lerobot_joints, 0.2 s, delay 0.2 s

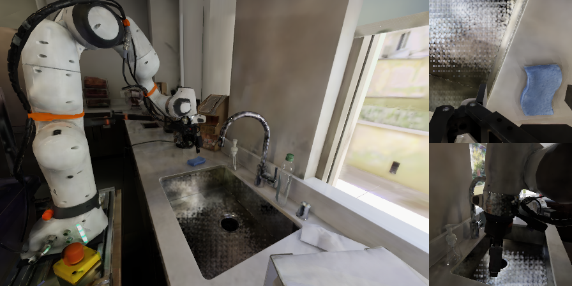R joints 13 5 13 -135 -6 148 10, 485 240 119, 12 3 -99, -36 93 -1, 88. Camera 179 -613 490, 43 84 -33, 89 -44 5
{"j1.pos": 13.1, "j2.pos": 5.4, "j3.pos": 13.3, "j4.pos": -134.9, "j5.pos": -6.4, "j6.pos": 147.6, "j7.pos": 9.7, "grip.pos": 100}

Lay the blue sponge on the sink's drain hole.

{"j1.pos": 17.8, "j2.pos": 16.8, "j3.pos": 13.0, "j4.pos": -125.7, "j5.pos": -13.2, "j6.pos": 153.4, "j7.pos": 18.2, "grip.pos": 100}
